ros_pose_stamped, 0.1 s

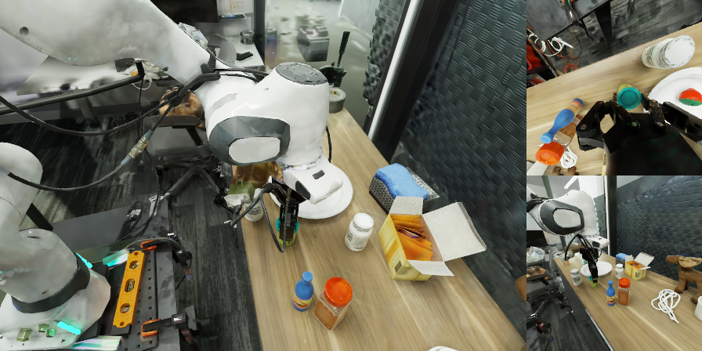R 486 -27 48, 0 0 -100, 41 91 0, 51. Camera 341 -361 549, 19 69 -69, 97 -26 0
pose: {position: {x: 0.4861, y: -0.0267, z: 0.0483}, orientation: {x: 0.209, y: 0.978, z: 0.001, w: 0.000}}
gripper: {position: 0.0507}

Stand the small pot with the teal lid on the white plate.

pose: {position: {x: 0.4847, y: -0.0254, z: 0.0609}, orientation: {x: 0.192, y: 0.981, z: 0.001, w: 0.000}}
gripper: {position: 0.0116}
